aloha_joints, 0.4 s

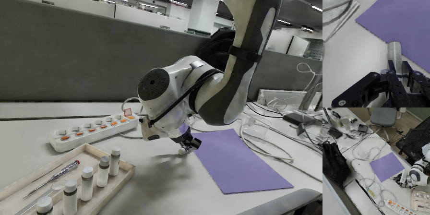R joints 18 32 -11 -133 -91 143 -21, 500 -56 36, 31 -64 -70, -90 -44 0, 19. Camera 75 327 366, 80 -49 -36, -45 -87 18
[0.307, 0.557, -0.184, -2.320, -1.587, 2.504, -0.364, 0.21]

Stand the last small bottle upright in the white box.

[0.260, 0.191, -0.147, -2.454, -1.168, 2.546, -0.880, 0.00]
